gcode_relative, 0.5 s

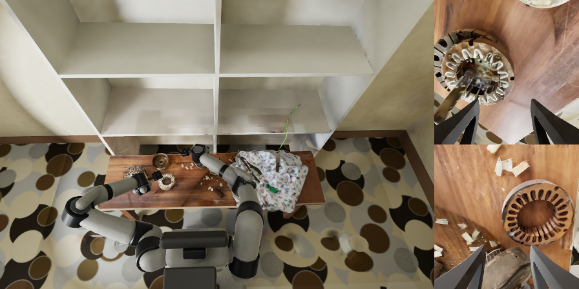R 514 -2 81, -1 0 -100, 99 -17 -1, 43. L 377 318 106, 30 22 -93, -83 -43 -37, 49. Camera -121 -45 1342, 51 -3 -86, -4 -100 1

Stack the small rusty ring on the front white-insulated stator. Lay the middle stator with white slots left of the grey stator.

T1 G91 G1 X4.4 Y5.3 Z-6.1 A0.3 B0.1 C-0.4 S43.6
T2 G91 G1 X0.9 Y2.1 Z-1.6 A0.5 B-0.7 C0.3 S50.3
